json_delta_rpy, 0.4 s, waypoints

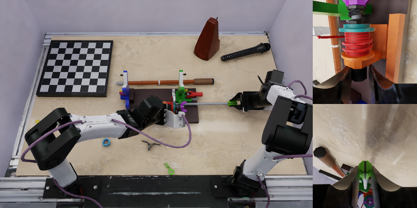R 331 -328 39, 35 25 -90, -93 -1 -37, 18. L 296 -18 74, 58 -52 -62, -73 -1 -68, 25. Camera -165 -13 957, 48 1 -88, 0 -100 -1

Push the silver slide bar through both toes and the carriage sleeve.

{"right": {"position": {"x": 0.2, "y": 51.9, "z": -0.5}, "rotation": {"roll": 0.1, "pitch": -0.1, "yaw": 0.0}, "grip": 0.04}, "left": {"position": {"x": -2.3, "y": 15.7, "z": -1.4}, "rotation": {"roll": 0.1, "pitch": -0.1, "yaw": -0.4}, "grip": 0.15}}
